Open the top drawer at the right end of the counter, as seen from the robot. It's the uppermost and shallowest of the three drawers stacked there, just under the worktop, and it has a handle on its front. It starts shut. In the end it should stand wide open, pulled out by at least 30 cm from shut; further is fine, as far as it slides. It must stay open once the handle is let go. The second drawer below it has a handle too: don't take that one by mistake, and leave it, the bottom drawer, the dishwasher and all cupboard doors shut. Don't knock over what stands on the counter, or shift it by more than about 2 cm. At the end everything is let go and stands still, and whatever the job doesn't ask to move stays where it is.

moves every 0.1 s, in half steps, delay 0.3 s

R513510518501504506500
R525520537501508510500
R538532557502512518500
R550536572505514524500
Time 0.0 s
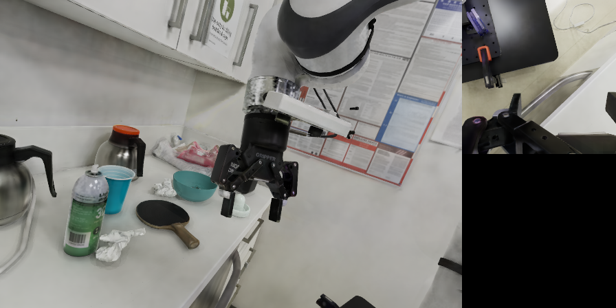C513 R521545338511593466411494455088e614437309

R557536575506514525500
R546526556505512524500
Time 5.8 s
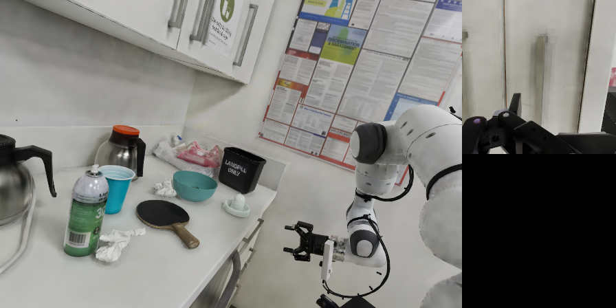C513 R585617475409527532473404506088e607498403

R497510535499504508500
R498508531499504508500
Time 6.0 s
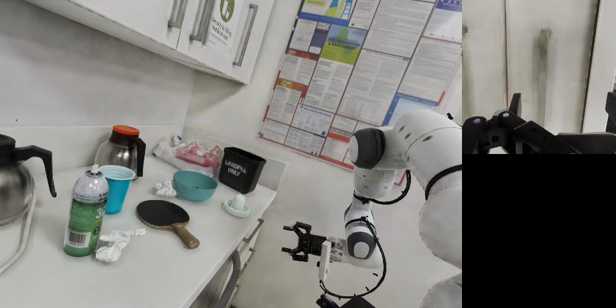C513 R585619477409526533474404505088e607501404

R498508531497504508500
R498508531497506506500
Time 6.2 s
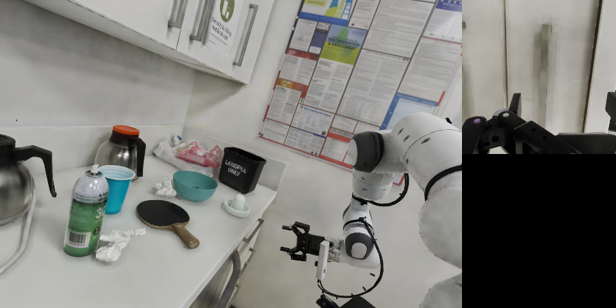C513 R584620480409525533475403505088e608503404

R500508528499506506500
R501506524499504506500
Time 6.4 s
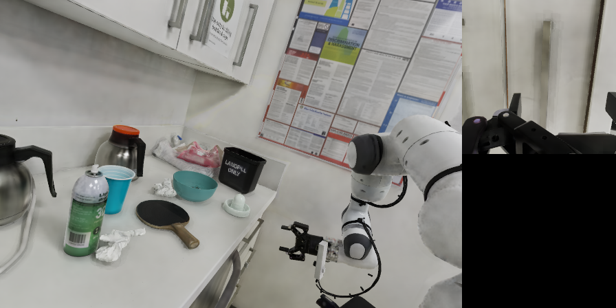C513 R584621481409524533476403505088e608505404

R502504518499504504500
R504500516499504504500
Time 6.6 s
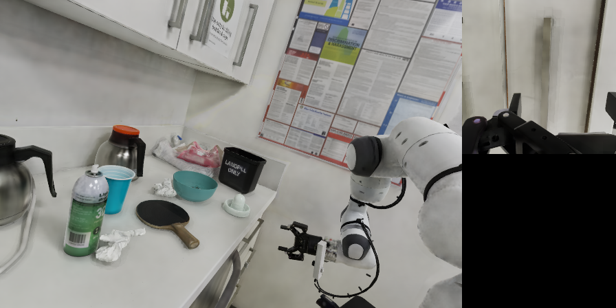C513 R583621482409523534477403505088e608506405

R506498513497504505500
R506498513497504505500
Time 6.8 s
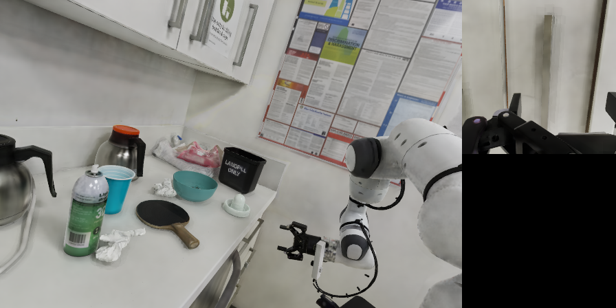C513 R583622483409523534477403505088e608507405

R504498512497504505500
R503500510
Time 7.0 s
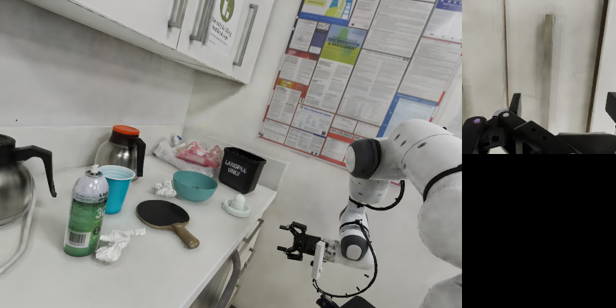C513 R583622483409523534477403505088e608508405

R503500506
R501502504
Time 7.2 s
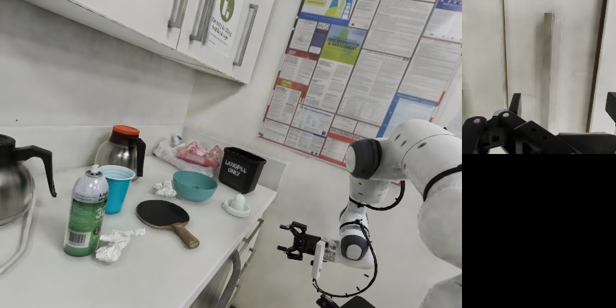C513 R583622484409522534478403506088e609508405

hold
hold
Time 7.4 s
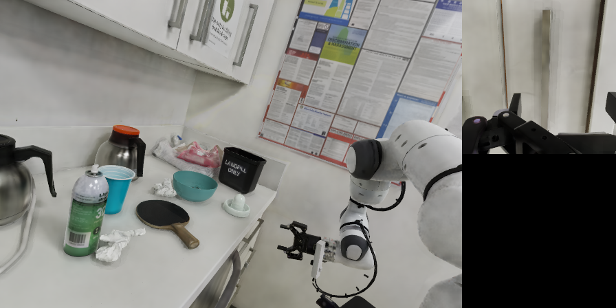C513 R584622485409522535479402506088e609508405

hold
hold
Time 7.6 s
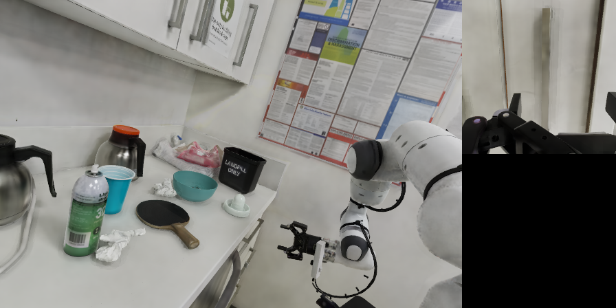C513 R584622485409521535480402507088e610509405

hold
R478510515
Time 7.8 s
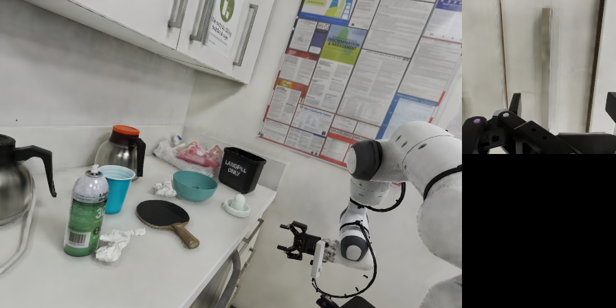C513 R584622485409521535480402507088e610509405

R456522532500502498500
R445528540
R433532541500502498500
R435532539
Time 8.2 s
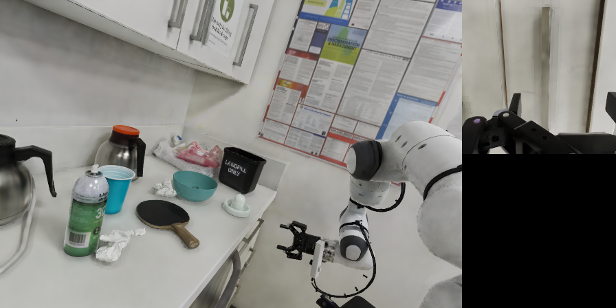C513 R583622486409521536480402507088e609509405

R440530534
R449526529
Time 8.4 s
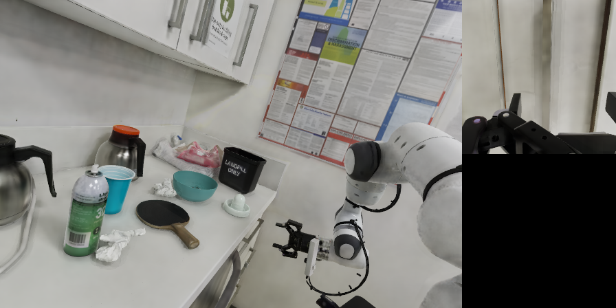C513 R579623489409521537480402507088e608511405

R461522526500500498500
R474518518
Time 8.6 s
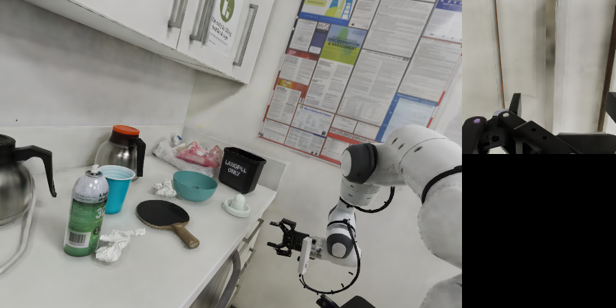C513 R574625492410521537481402507088e607513405

R478516513500500498478
R479514509500500498478
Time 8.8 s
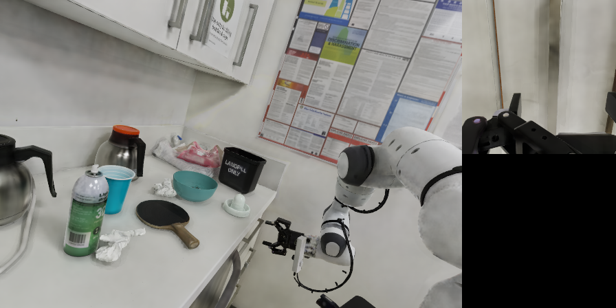C513 R570627494410521537481402507088e605515405

R479512509499500496481
R477512507499498496491
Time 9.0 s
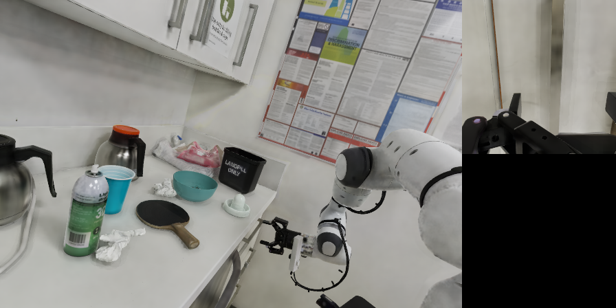C513 R568627496410520538481402507087e605517405

R477512507
R479510507
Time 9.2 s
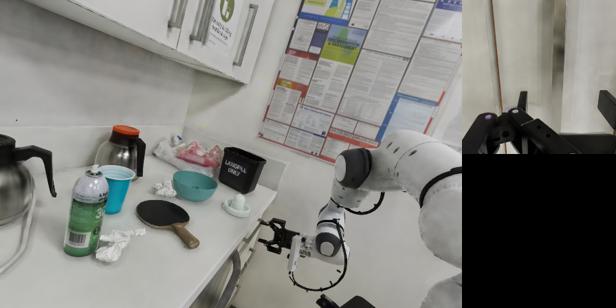C513 R567628497410520538481402507071e604517405

R480512505
R486510502500500498460
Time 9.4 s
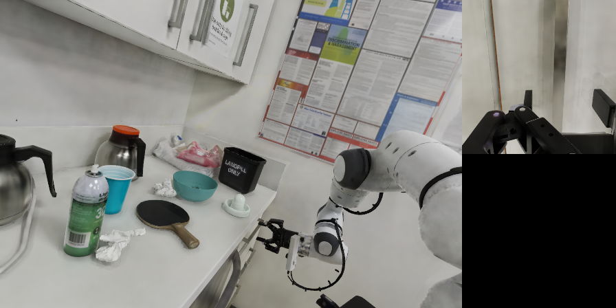C513 R566628497410520538481402507066e604518405

R490510499500500498460
R494508499500498498460
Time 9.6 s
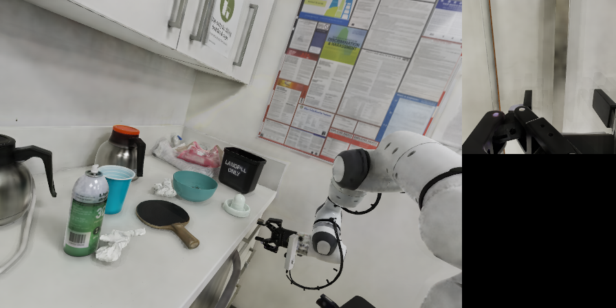C513 R564628498410521538481402507066e603518405

R494508499499498496460
R494506499499498496460
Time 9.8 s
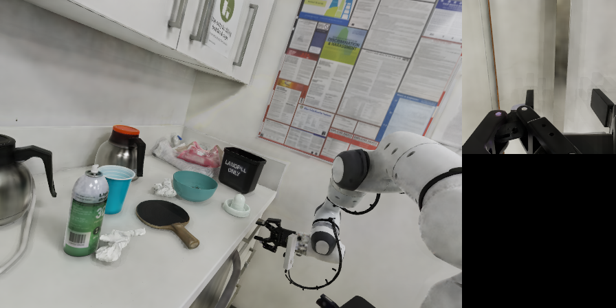C513 R564629498410520538481402507058e603519405

R496506499499498496465
R495504497500498498474
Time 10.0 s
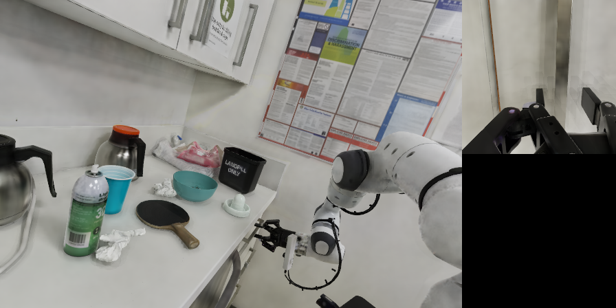C513 R563629498410520538481402507040e603519405

R498502498500498498483
R498500498500498500486
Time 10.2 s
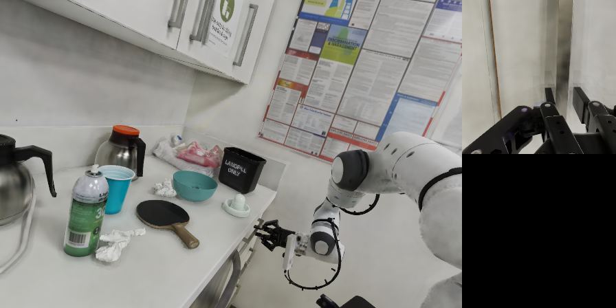C513 R563629498410521538480402507022e603519405

R498500498500498500486
R498500498500498500486
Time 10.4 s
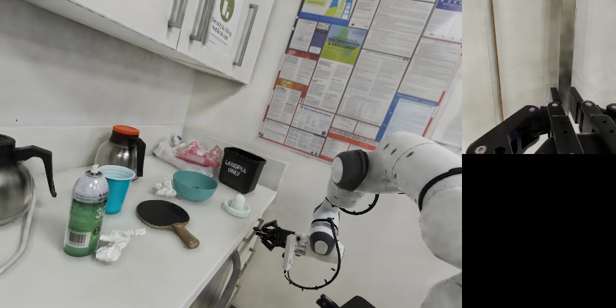C513 R563630498410521538480402507015e602519405

hold
hold
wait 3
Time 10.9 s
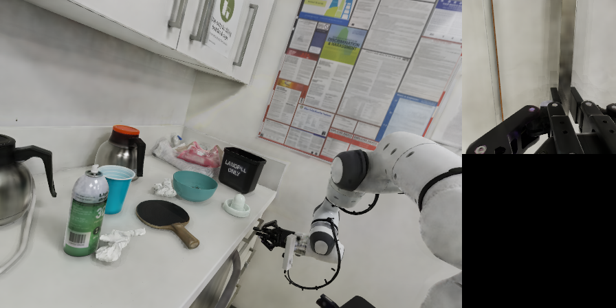C513 R563630498410522538480402507015e602519405

hold
hold
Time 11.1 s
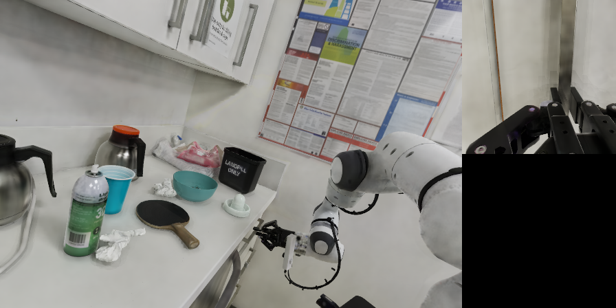C513 R563630498410522538479402507015e602519405

hold
R511500492
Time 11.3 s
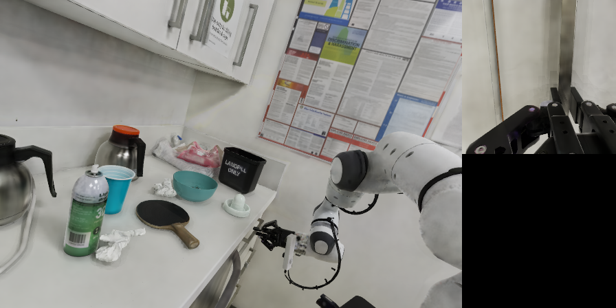C513 R563630498410522537479402507015e602519405

R522500487
R549500475
R578500463
R576500465
R593500457
R604500451
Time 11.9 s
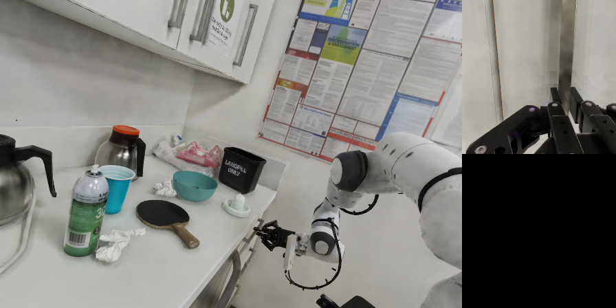C513 R564630498410522537480402507015e602520405

R612500448
R622500445
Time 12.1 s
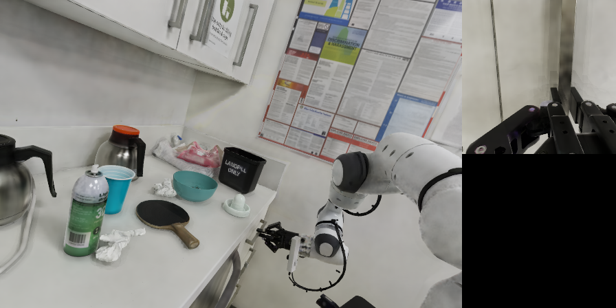C513 R568630496409521536480402507015e604520405

R623500443
R623500443501504496490
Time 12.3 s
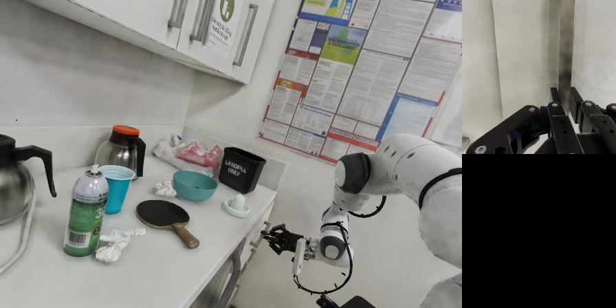C513 R573630494409521536481402507015e606520405

R621500443501504496490
R619500443501504496490
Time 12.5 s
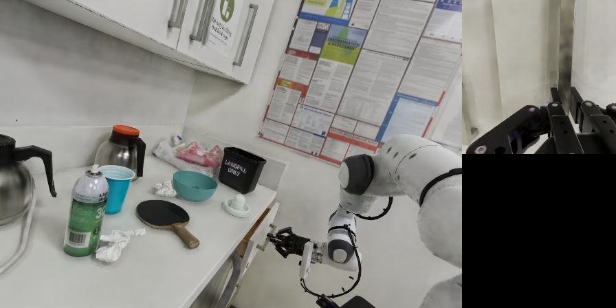C513 R580630492409520536481402508015e609519405

R617500444501504496490
R615500444501504496490
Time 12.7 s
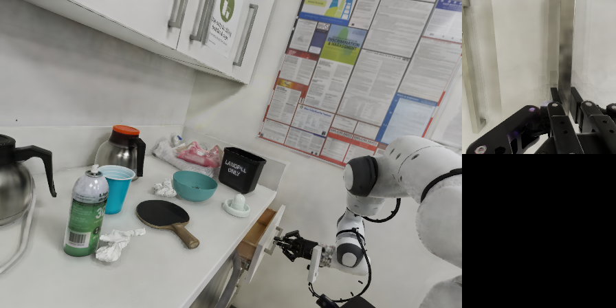C513 R587630489409520535481402508015e613519405

R615500444501504496490
R615500444
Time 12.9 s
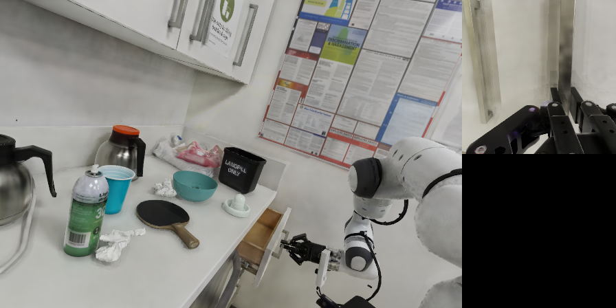C513 R594630486409520536481402508015e616519405

R615500442
R615500442
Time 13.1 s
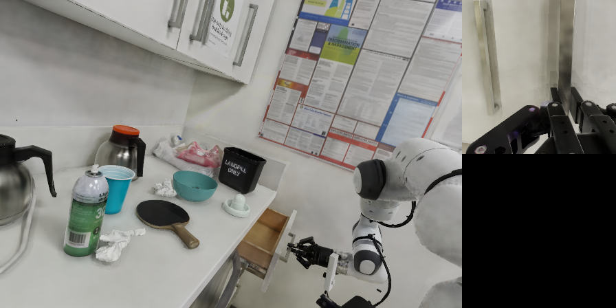C513 R601630483409521536481402508015e619519404

R613500442
R613500442
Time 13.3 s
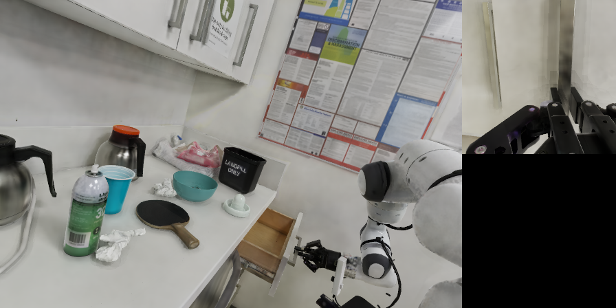C513 R608630480409521536481402508015e623519403

R611500442
R607500443
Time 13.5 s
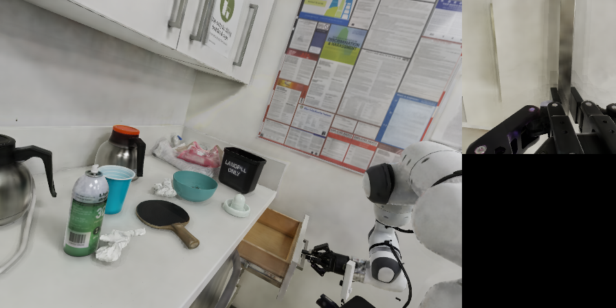C513 R615630477410522537480402508015e626519402

R582500452
R575500455
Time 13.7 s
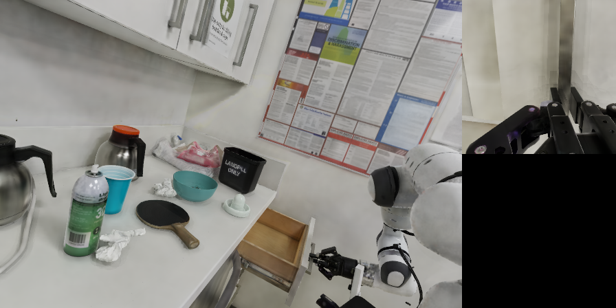C513 R622630475410522537480402508015e630520401

R565500459
R561500461
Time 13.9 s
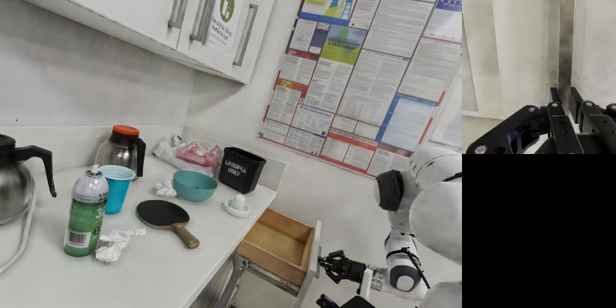C513 R628630472410522537480402508015e633521400

R557500462
R552500465
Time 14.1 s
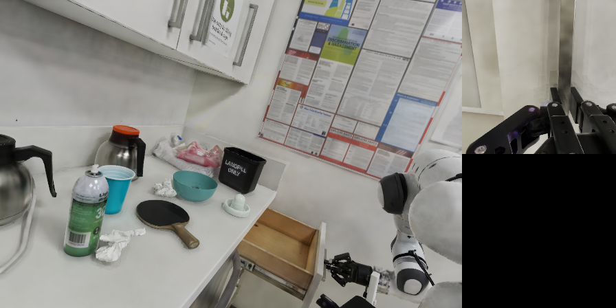C513 R633630470410522538480402508015e636522399

R548500465
R542500468
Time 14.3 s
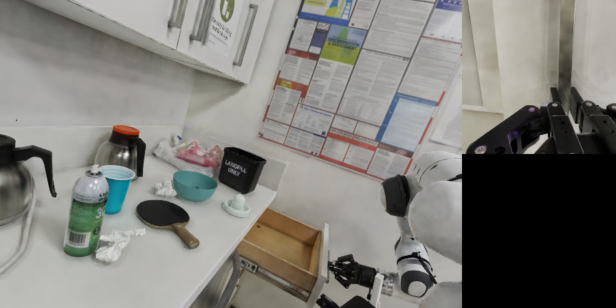C513 R636630469410522538480402508015e637523398

R540500468
R538500469e538500481
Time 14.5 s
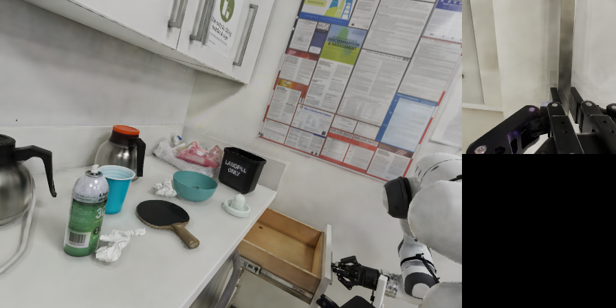C513 R638630468410522538480402508015e639523398

R540500468e540498480
R538500469
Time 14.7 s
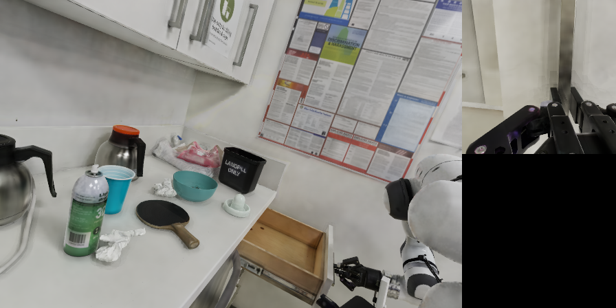C513 R640630467410522538480402508015e640524397

R532500471
R527500474
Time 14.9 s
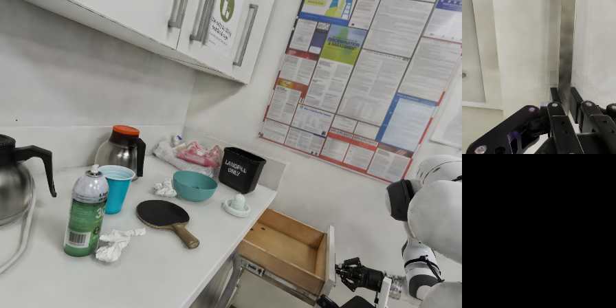C513 R641630467410522538479402508015e641524397

R519500475
R517500477
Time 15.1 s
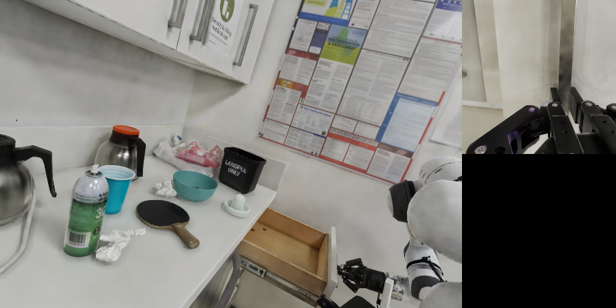C513 R643630466410522537479402508015e642524396

R517500477
R517500477
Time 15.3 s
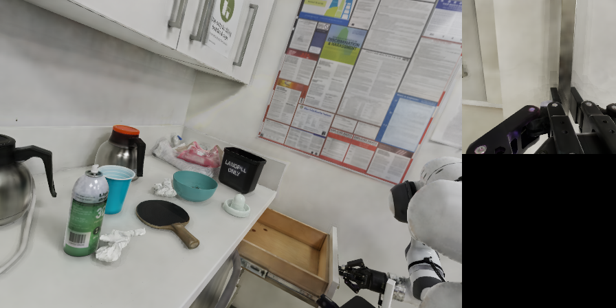C513 R643630466410522537479402508015e642524396

R515500478
R513500478
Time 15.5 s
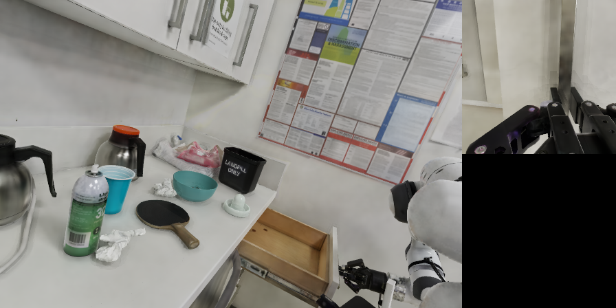C513 R643630466410522537479402507015e643524396

R509500481
R509500481
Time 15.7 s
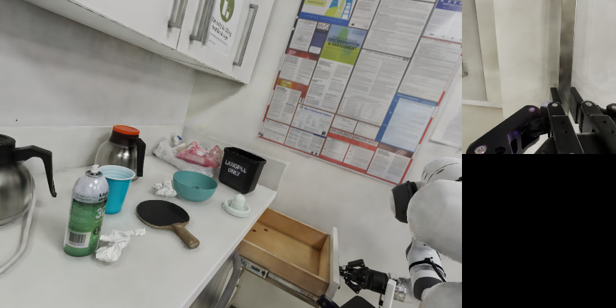C513 R644630465410522537479402507015e643525395

R507500481
R507500481500500500521
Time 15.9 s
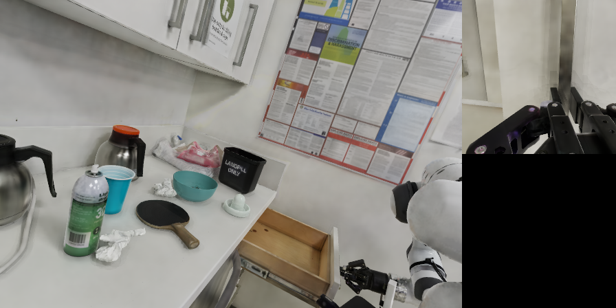C513 R644630465410522537479402507015e643525395

R507500481500500500521
R507500481500500500521
R507494493504504501512
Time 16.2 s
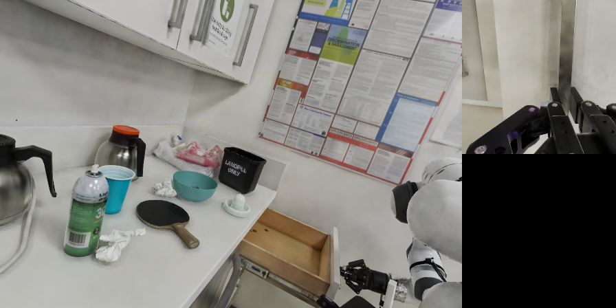C513 R644630465410522537479402507015e643525395

R502492502504504501500
R497490506
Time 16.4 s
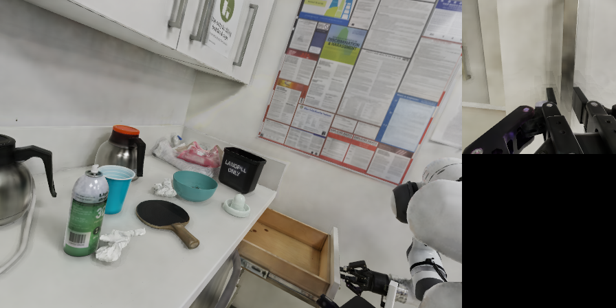C513 R645630463409523536479403509028e644525395

R495490507
R497492506
